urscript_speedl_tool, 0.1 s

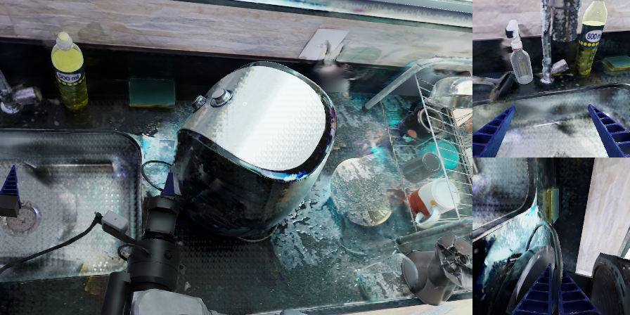R 69 784 281, 4 31 95, -2 -95 31, 9. L -264 763 265, 5 28 96, 100 -1 -5, 103. Camera 866, 24 89 39, 97 -26 0

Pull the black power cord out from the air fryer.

speedl(in_tool([0.000, 0.000, 0.000, 0.00, 0.00, 0.00]), a=5) # right
rq_move(233) # right
speedl(in_tool([0.000, 0.000, 0.000, 0.00, 0.00, 0.00]), a=5) # left
rq_move(0) # left
